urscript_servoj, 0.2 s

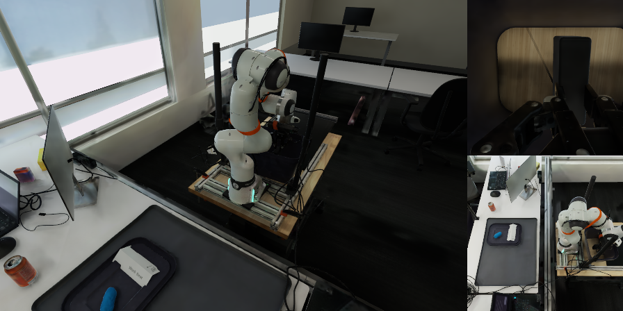R joints 36 14 140 -155 -13 131 -1, 342 -18 145, -22 -1 -98, -16 99 2, 24. Camera -782 -523 951, 66 48 -58, 59 -81 0
servoj([0.6348, 0.2359, 2.4394, -2.7045, -0.2191, 2.2925, -0.0258])
rq_move(184)

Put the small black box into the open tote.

servoj([0.6394, 0.1382, 2.4141, -2.7577, -0.2051, 2.4435, -0.0544])
rq_move(255)
